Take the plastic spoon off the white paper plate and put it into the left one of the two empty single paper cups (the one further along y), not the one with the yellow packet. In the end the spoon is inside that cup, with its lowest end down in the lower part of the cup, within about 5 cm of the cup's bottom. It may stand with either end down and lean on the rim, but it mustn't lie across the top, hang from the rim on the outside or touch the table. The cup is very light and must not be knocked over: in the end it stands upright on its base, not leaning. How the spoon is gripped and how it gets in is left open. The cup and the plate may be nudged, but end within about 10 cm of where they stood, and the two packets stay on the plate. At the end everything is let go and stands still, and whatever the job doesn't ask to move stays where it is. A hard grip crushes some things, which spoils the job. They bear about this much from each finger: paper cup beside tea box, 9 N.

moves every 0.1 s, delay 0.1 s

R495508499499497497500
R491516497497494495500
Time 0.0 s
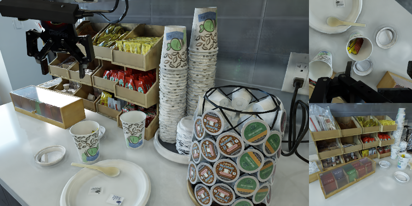C524 R442541381490599508401489505088e383453277

R485529495495489490500
R481537494494486487500
R483531495496488488500
R482532494496487487500
R483533492495486486500
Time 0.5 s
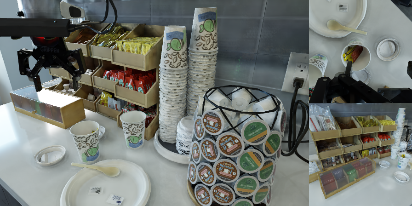C524 R436551379499600499400499492088e382453278

R482536491494484484500
R481538491494483483500
R482537492494482483460
R484537493494482483460
R487535495494482483460
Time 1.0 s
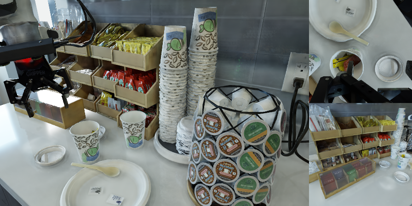C524 R430565377519598491406515470080e380453279

R489535496494482483470
R491534498494482483480
R492533498494482484489
R494531499494482484500
R495529500494482484500
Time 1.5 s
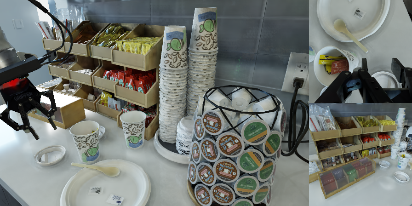C524 R426578374542590488421530446045e379453285

R497528501494482484500
R498527502494482485500
R500526502493483485500
R502525502493483485500
R505522502493483485500
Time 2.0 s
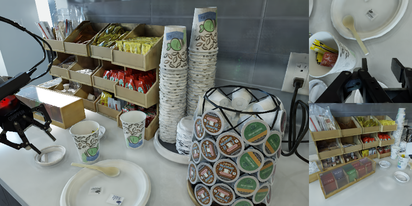C524 R424588374563577493446537424045e380453295

R508520502493483484500
R507512501495488488500
R507510502496490488500
R508506502496490488500
R509505503496490488500
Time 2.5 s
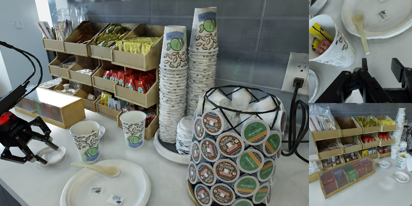C524 R426595374573568499465536414045e381455304

R506504503498493491500
R506503503498493491500
R506502503498492491500
R507502504498491490500
R507503503498491490500
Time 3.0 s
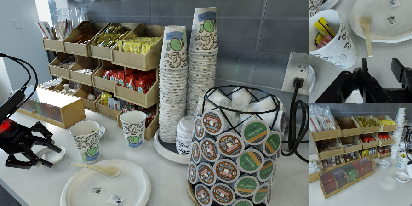C524 R429597374579561504478534409045e383456309

R505502502499494492500
R503500501500497495500
R501498502501498496500
R501496503502499497500
R501495503502499497500
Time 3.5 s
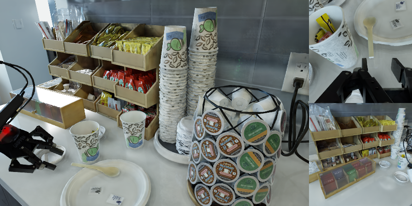C524 R430599374582557507486532406045e383457313

R501495503502499497500
R500496502
R500498501
hold
hold
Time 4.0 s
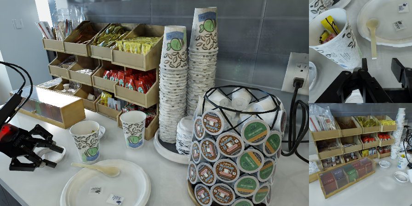C524 R430597375583554509487534407045e383457313

hold
hold
R509507500500501501480
R517512501499501501480
R518512501499501501484
